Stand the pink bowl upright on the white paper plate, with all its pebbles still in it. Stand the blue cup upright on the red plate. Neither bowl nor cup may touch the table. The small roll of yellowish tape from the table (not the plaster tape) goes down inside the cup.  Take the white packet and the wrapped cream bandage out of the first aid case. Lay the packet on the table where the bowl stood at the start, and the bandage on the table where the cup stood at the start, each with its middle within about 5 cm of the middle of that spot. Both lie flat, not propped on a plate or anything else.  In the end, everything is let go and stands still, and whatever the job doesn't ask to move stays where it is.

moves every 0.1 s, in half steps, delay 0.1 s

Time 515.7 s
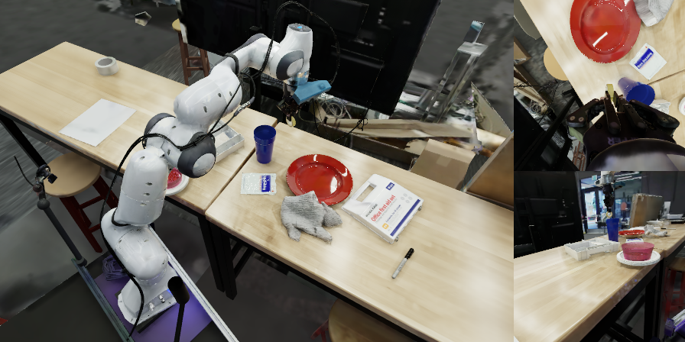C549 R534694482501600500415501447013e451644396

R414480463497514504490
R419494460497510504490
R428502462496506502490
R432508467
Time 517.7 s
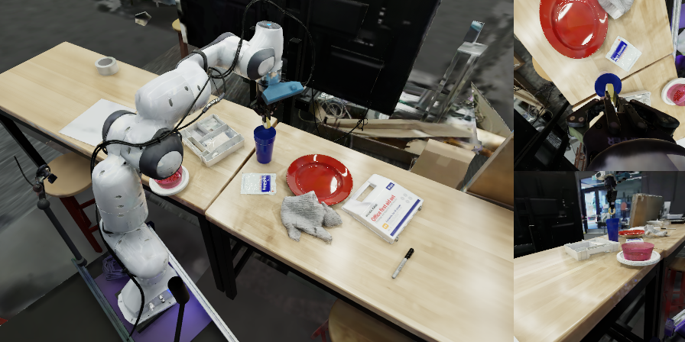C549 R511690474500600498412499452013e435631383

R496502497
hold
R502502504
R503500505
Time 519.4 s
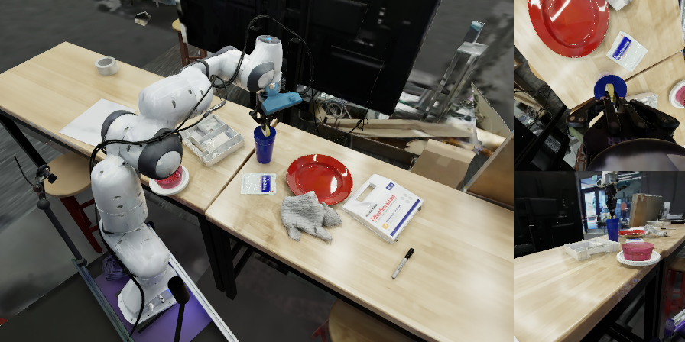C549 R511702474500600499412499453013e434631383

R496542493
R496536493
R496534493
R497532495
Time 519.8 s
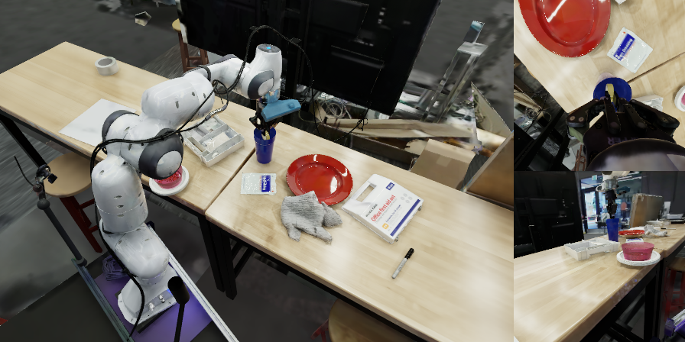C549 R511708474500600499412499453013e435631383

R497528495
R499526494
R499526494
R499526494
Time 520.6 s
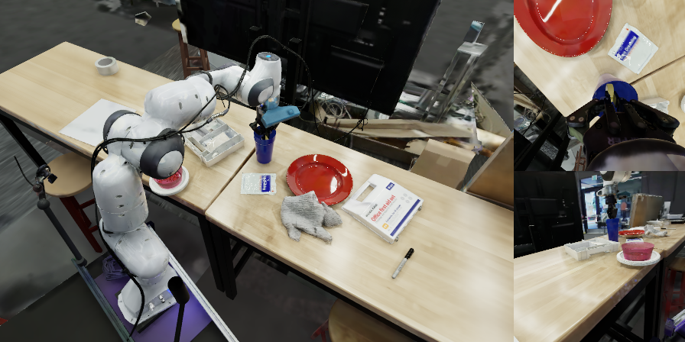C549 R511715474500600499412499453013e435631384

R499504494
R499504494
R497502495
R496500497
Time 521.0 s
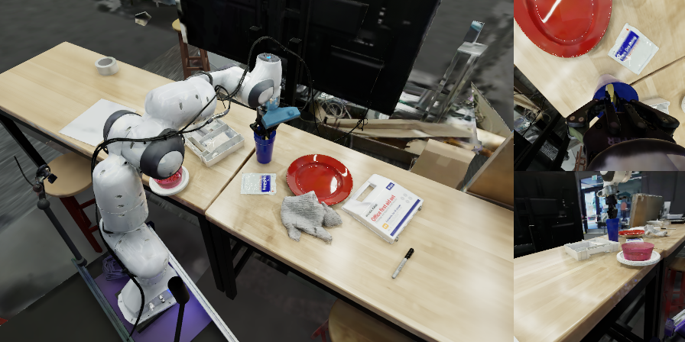C549 R511715474500600499411499453013e435631384

R496498497
R499496498
R498496496
R500496496
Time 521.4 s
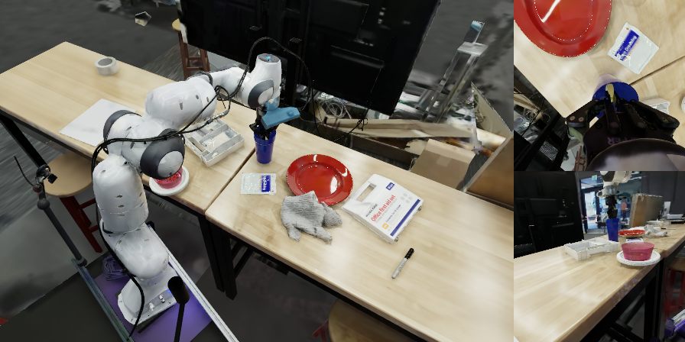C549 R510716474499600499412499453013e435631383

R500496496
R500498496
hold
hold
hold
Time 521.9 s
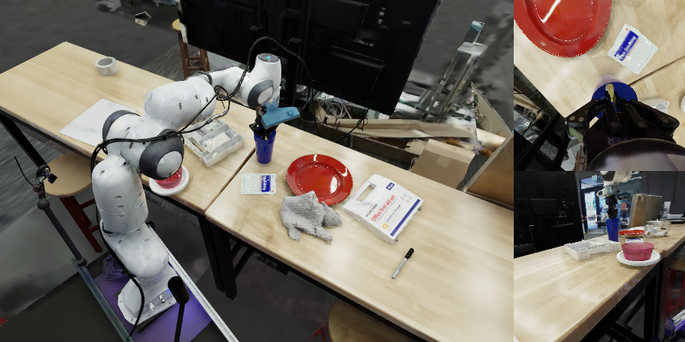C549 R510715474500600499412499453013e435631383

hold
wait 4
R501500502500500500514
R501500502500500500513
R501500502500500500513
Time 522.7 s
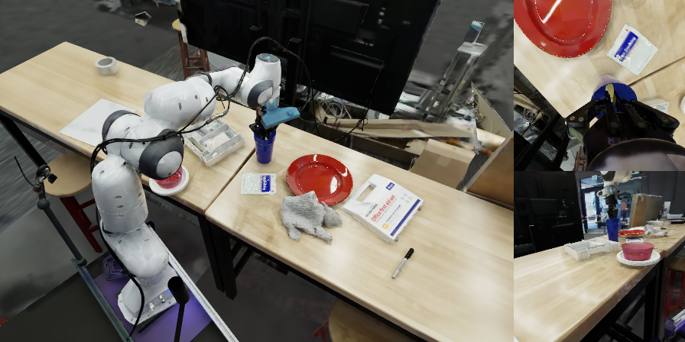C549 R510715473500600499412499453017e435631383

R501500502500500500505
hold
hold
hold
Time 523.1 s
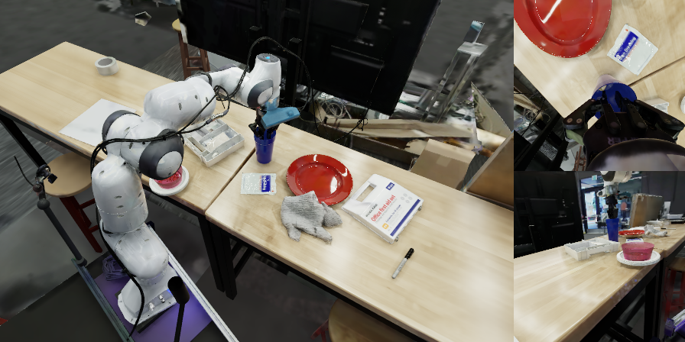C549 R510715473500600499412499453026e435631383

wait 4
R501464502
R501430502
R491406496
R480394487499500498500
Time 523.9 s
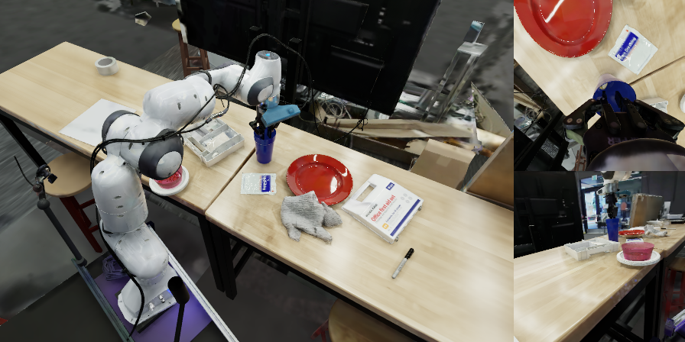C549 R511711474501600499412500453026e434630382

R459422476500500496500
R440454465501500493500
R447484466
R453518468
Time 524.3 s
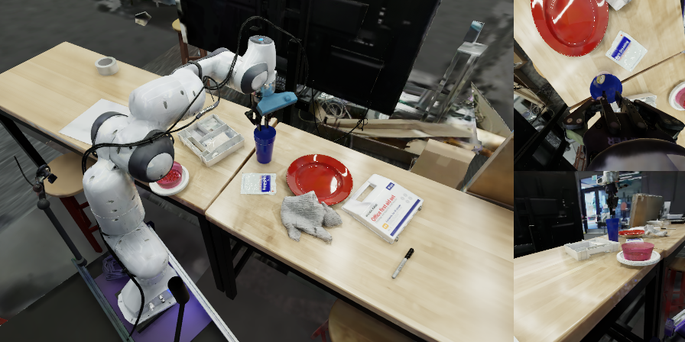C549 R507699473504600501413504451026e430628379

R468538476501506497500
R477548480501506497500
R484548486501506497500
R488538490501506497500
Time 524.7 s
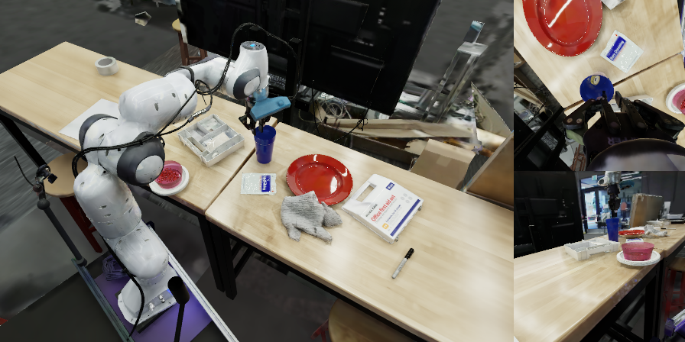C549 R503703470505600501413504450026e426627375

R490528494501506497500
R493522495502506499500
R493520495502506499500
R493518495500506500500
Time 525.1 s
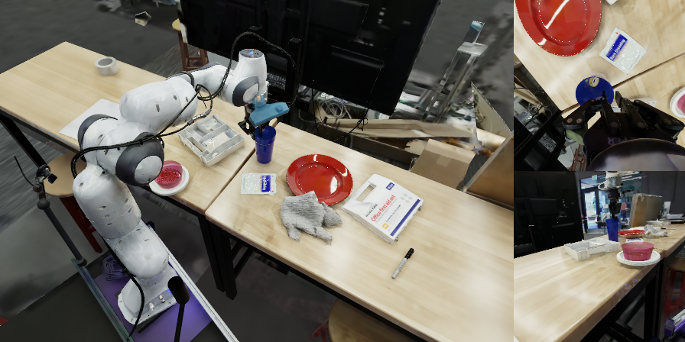C549 R502708469505600501413505450026e426627375

R493518495500506500500
R496514496500506500500
R496510497502506499500
R496506497502506499500
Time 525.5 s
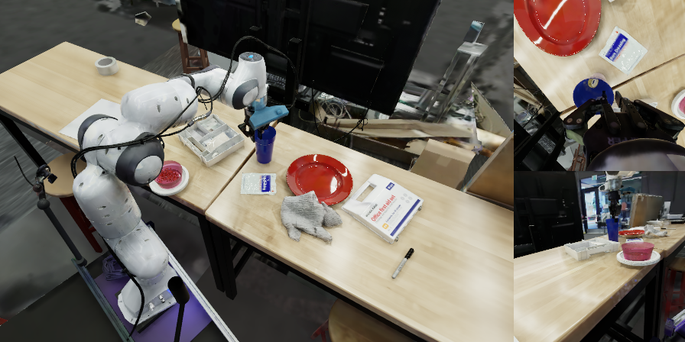C549 R502711469505600501413505450026e426627375

R496502497500506500500
R496500496500506500500
R496500497500506500500
R496500497500506500500
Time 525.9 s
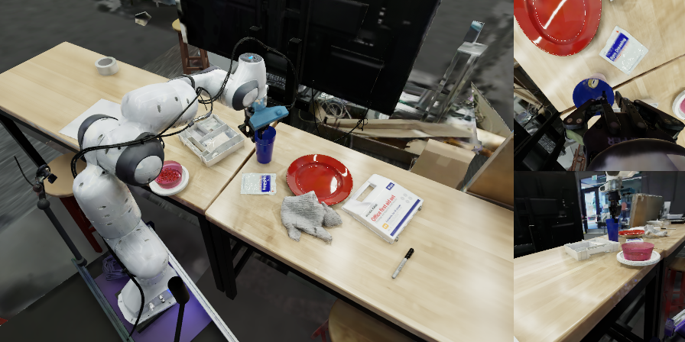C549 R502711469505600502413505450026e426627375

R496500497500506500500
R496500497
R496500497
hold
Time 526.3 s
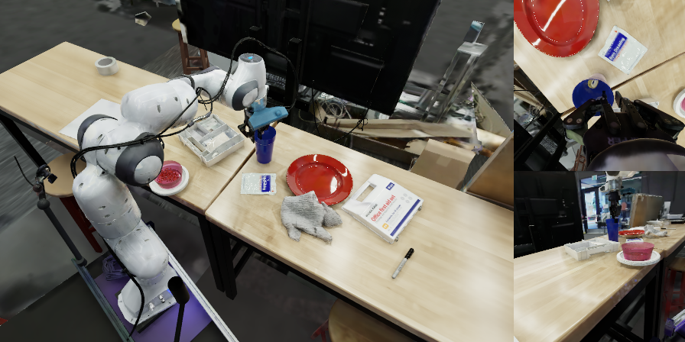C549 R502711469505600501412505453026e426626375

hold
hold
hold
hold
R501500502500500500473
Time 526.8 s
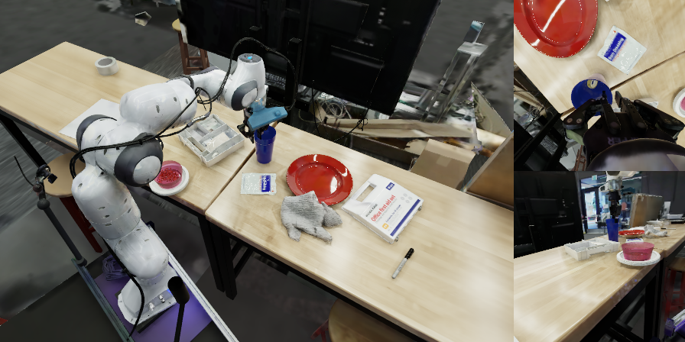C549 R501711469505600501412505453026e425626374

R501500502500500500473
R501500502500500500476
R501500502500500500486
R500500500500500500494
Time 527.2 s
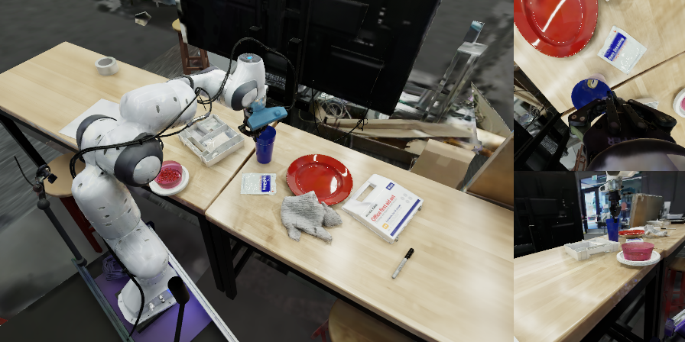C549 R501711469505600501412505453005e425626374

R500500500500500500495
R500500500500500500495
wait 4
R502460499
R502422499
R520394490500502500495
R537380479498504501495
R560410468498516501495
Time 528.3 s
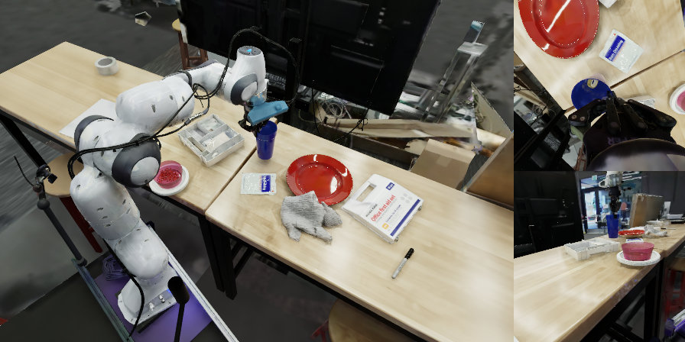C549 R503703468506600502412507454005e425626373

R577446461497526504495
R578478463497528504495
R583496465498528505495
R585504469496528504495
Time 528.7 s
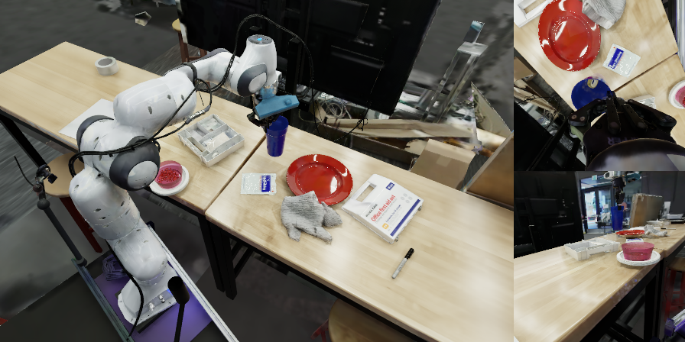C549 R512693462508600502407508465005e426626372

R589506469496530504495
R572504479496524504495
R574504478498524505495
R580502476498524505495
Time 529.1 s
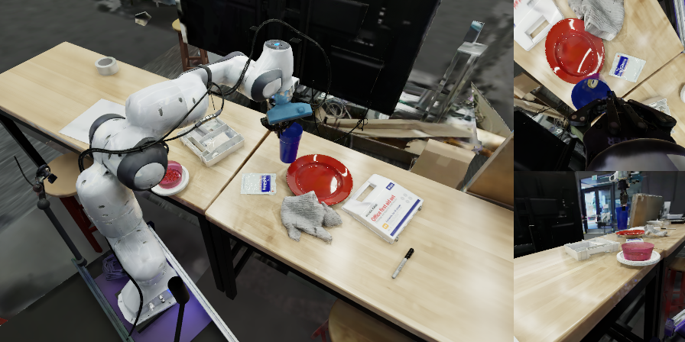C549 R524694456507600501403508478005e430627374

R588502470497526504495
R573502477497522504495
R575502476497522504495
R575504476498524505495
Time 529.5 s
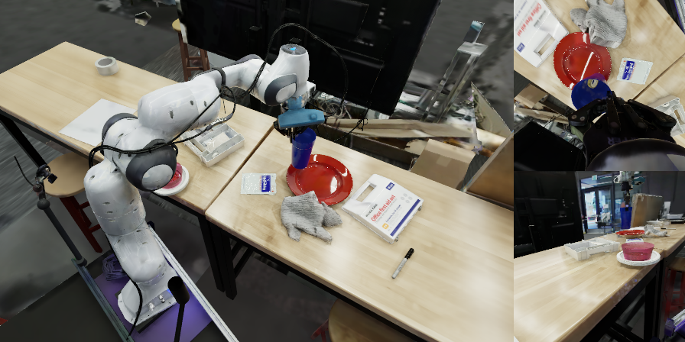C549 R535695451508600500401508491005e435629376

R577502475498524505495
R573502477498522505495
R553502489498514505495
R538510496498510505495
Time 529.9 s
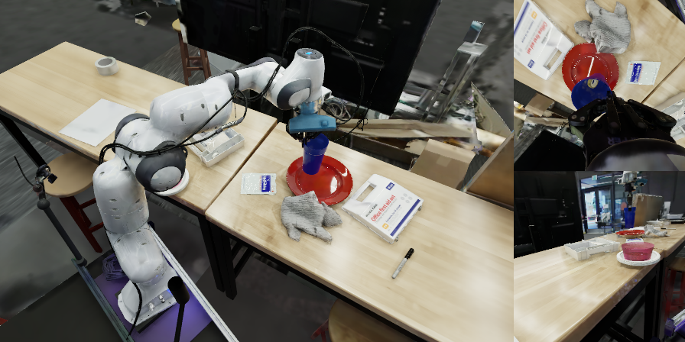C549 R545696445507600500400507502005e441631377

R528516502498508505495
R525520501498508505495
R523520502498508505495
R523518502499506503495
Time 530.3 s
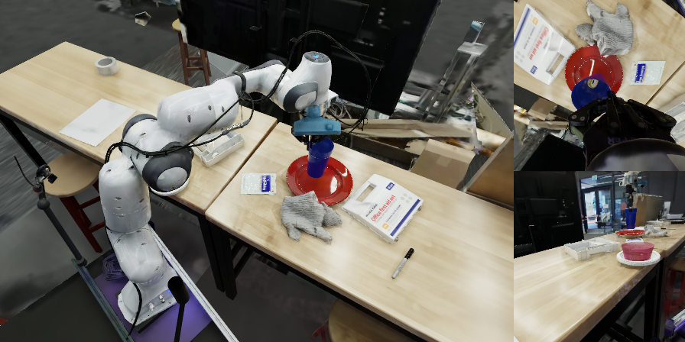C549 R548698444507600499400507507005e444632379

R523516502
R523514502501504502495
R524512504
R524512504501504502495
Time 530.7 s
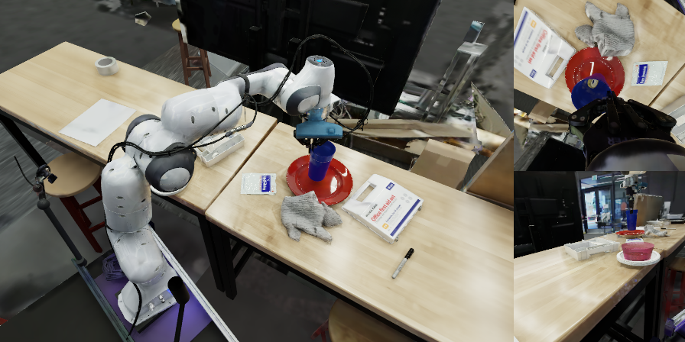C549 R550700442506600498401506509005e445633379

R520510508
R517506512
R515504513
R513502513
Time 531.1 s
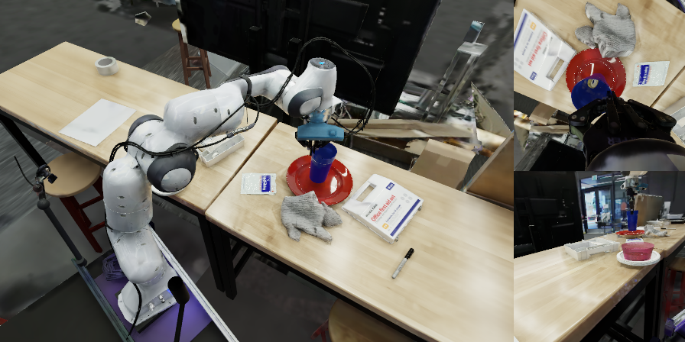C549 R551702442505600498401506511005e446634379

R513500512
R513500512
R510502511
R506502508
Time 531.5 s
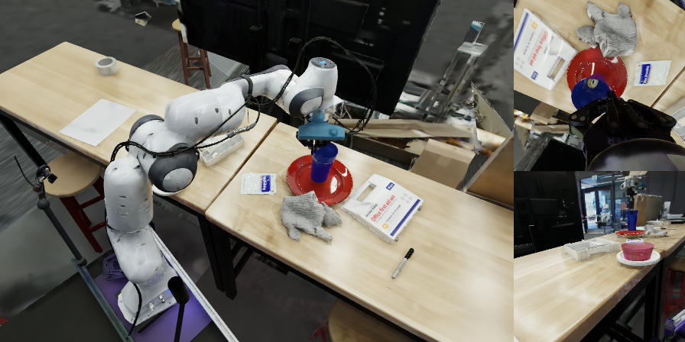C549 R552701442506600498401506511005e447634380

R501502506
R496500504
R494498501
R493498499
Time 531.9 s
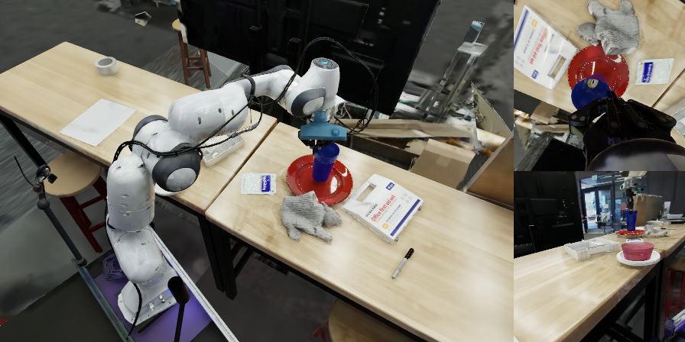C549 R553702443506600498401506511005e448635381

R494498496
R496498496
R496500497
hold
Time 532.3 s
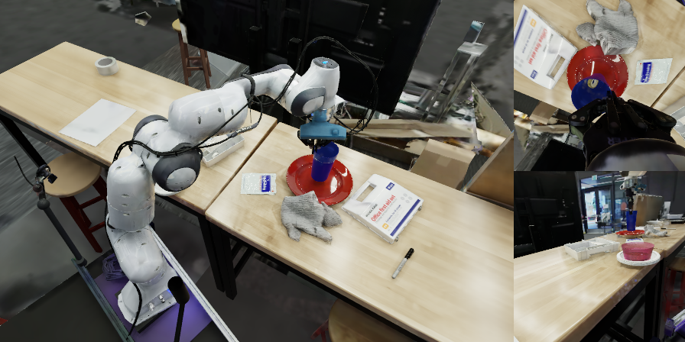C549 R553702443505600498401505511005e448635381

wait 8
R499512498
R499524498
R500532500
R503528501
R506526504
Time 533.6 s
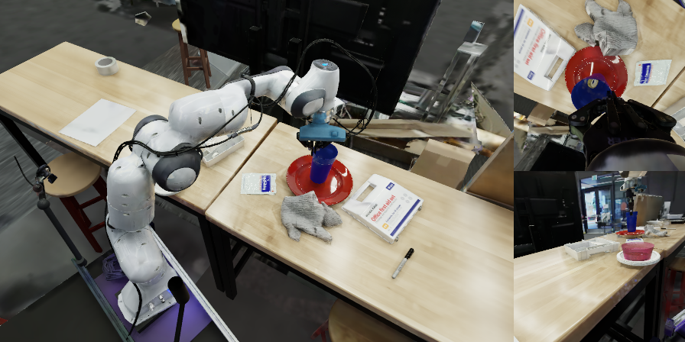C549 R552704443504600497401504511005e448635381

R509526504
R509526504
R509528504
R509528504
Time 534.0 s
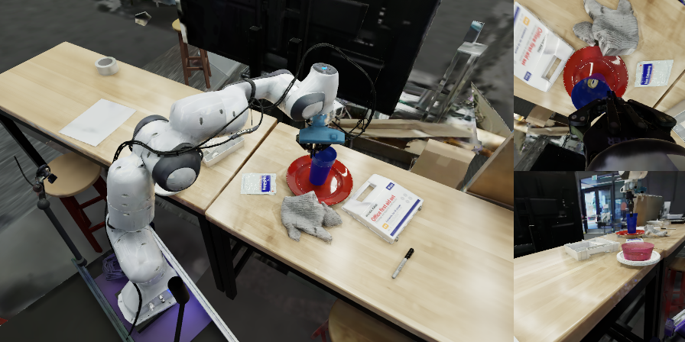C549 R552707443503600497401504511005e448635381

R510526506
R510520506
R510514506
R510510506
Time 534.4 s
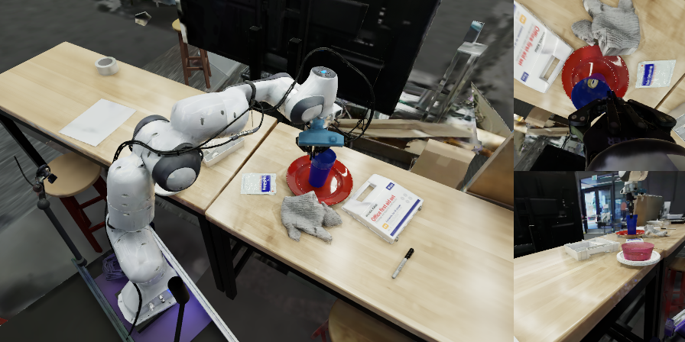C549 R552709443503600497401504511005e448635381

R510508506
R509508504
R506506504
R504504503
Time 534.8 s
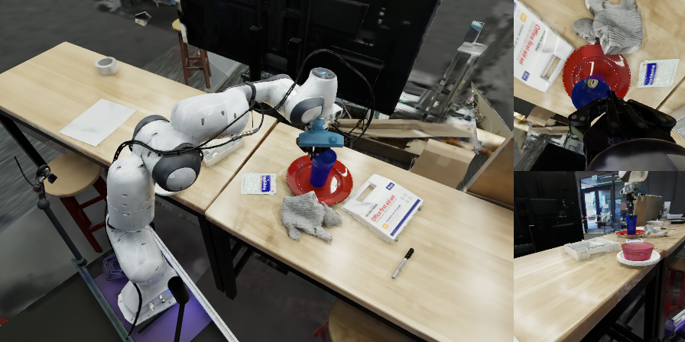C549 R553710443505600498401505511005e448635381

R503504501
hold
hold
hold
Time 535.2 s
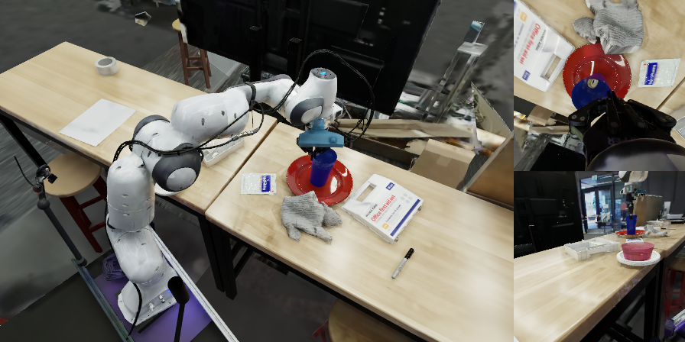C549 R553710443505600498401505510005e448635381

hold
hold
hold
hold
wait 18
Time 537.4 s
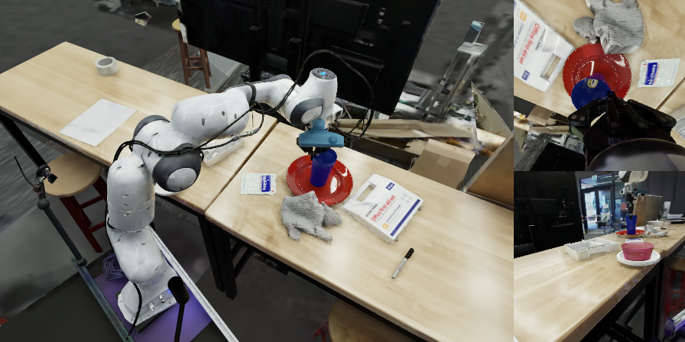C549 R553710444505600499401505510005e448635381

hold
hold
hold
hold
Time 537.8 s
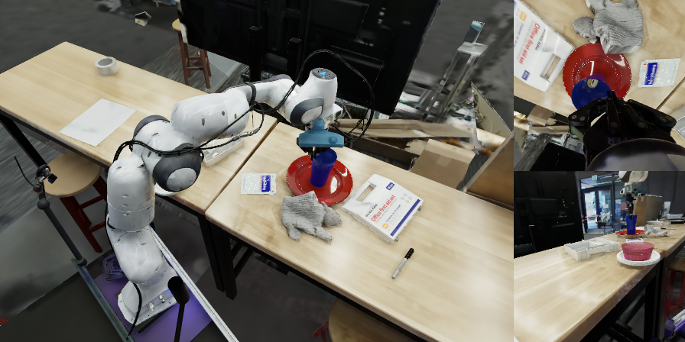C549 R553710444505600499401505510005e448635381

hold
hold
hold
hold
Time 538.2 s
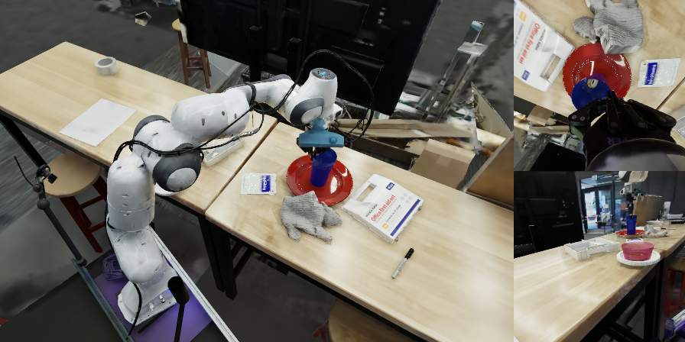C549 R553710444505600499401505510005e448635381

hold
hold
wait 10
R502502499499502498540
R502502499499502498540
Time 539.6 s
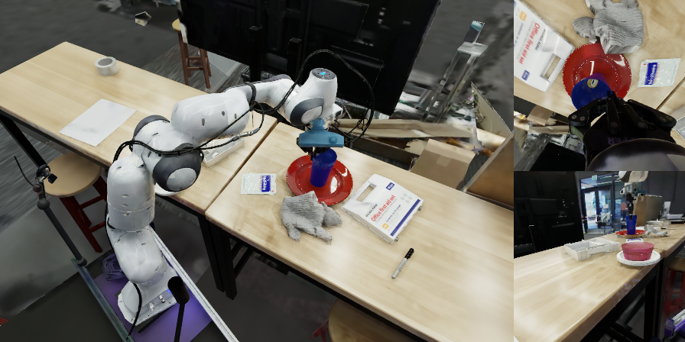C549 R553710444505600499401505510006e448635381

R502502499499502498540
R499492498499500498534
R496482497499500498524
R496478497499500498515
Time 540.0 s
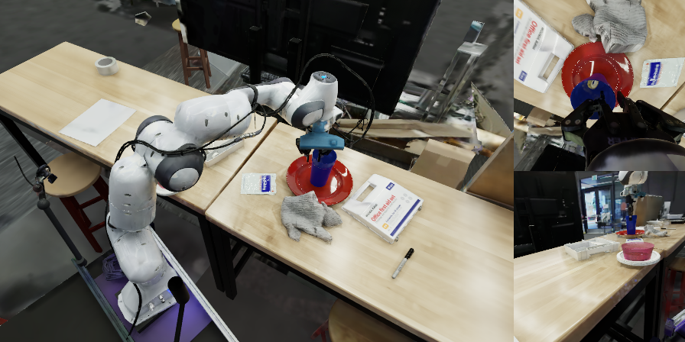C549 R554713444505600498401505511040e449636382

R495480498499500498505
R494484496
R492490497
R492496497
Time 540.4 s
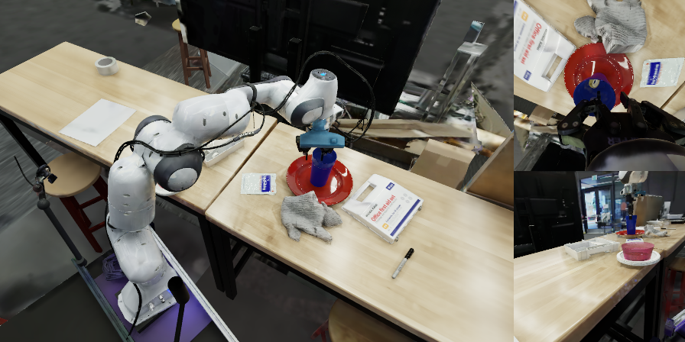C549 R554710444506600498401506511050e449636381

R492502497
R493504499
R495504498
R497502499
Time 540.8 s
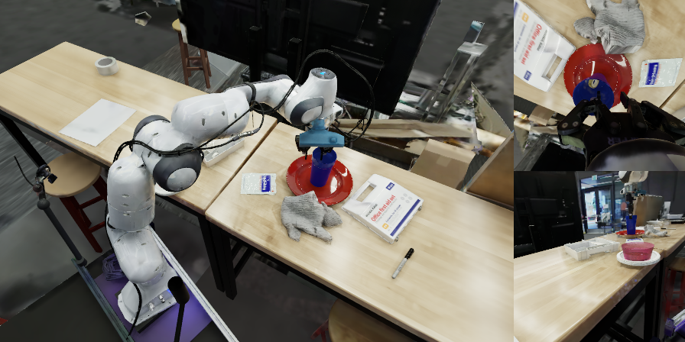C549 R553710443506600498401506511050e448635381

R497464499
R496426500
R474412515501506502500
R454414530503510501500
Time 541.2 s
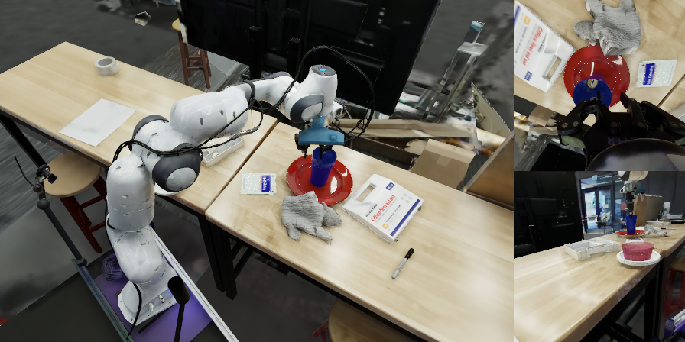C549 R552706443505600497401505511050e447635381

R459444530502510499500
R447478538502512499500
R442504540501514502500
R428522543501518502500
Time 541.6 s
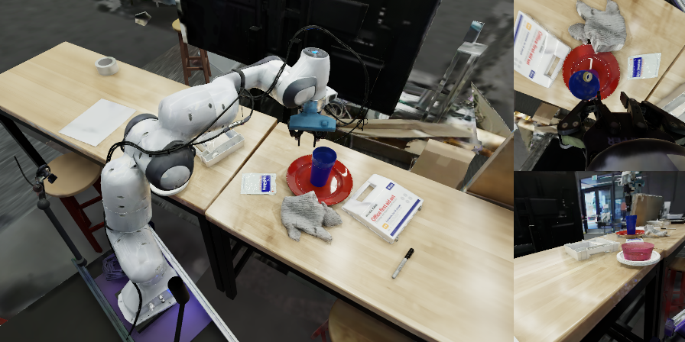C549 R545697448505600498402505517050e444633380

R442520531501514502500
R439520530502514499500
R438518533504516498500
R430520539504518498500
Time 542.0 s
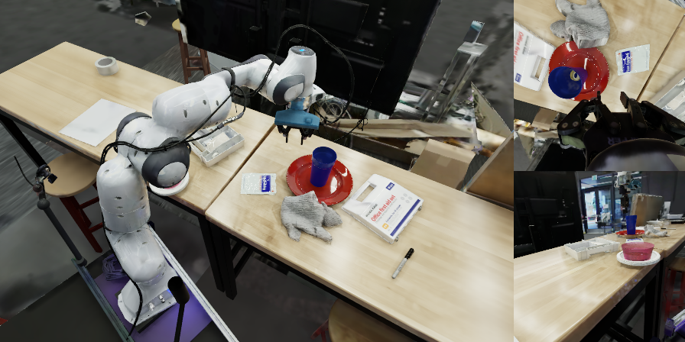C549 R535700454502600497403503524050e440632380

R445516532503514496500
R442516536503514496500
R440518537505516497500
R432520543505518497500
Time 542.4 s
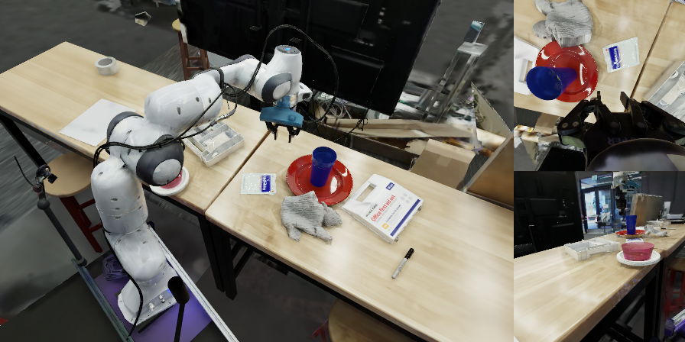C549 R525702460502600496405503532050e437630380

R447516533505514497500
R442516536505514497500
R440516537505516497500
R430520544505518497500
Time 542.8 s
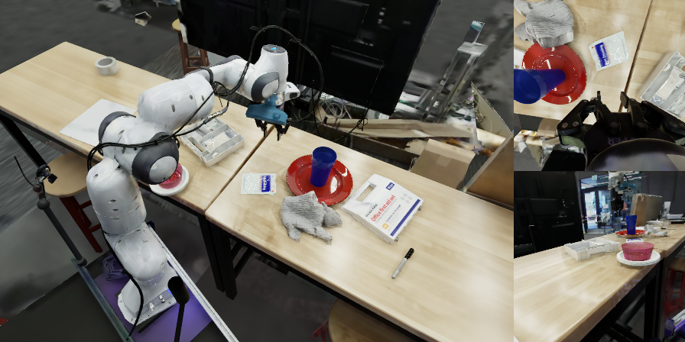C549 R515704465501600496408503539050e433629379

R446516536504514498500
R443516538504516500500
R442516540506516499500
R434520547506520499500
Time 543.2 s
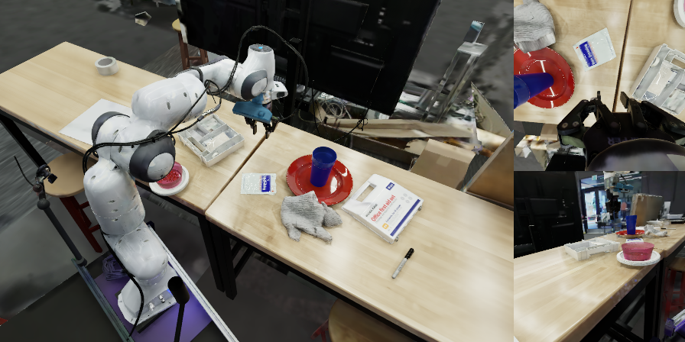C549 R505707471501600496411503546050e431629379

R447516538506514499500
R441516539506516499500
R440516541506516499500
R429518547506520499500
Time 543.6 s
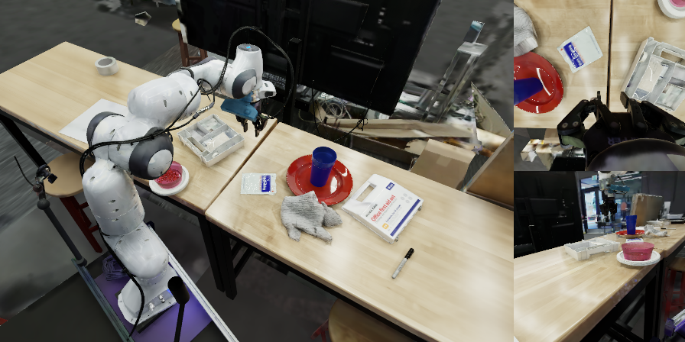C549 R495710477501600496415503553050e429628380

R445514539507514501500
R442516540507516501500
R440516541507518501500
R430518548507520501500
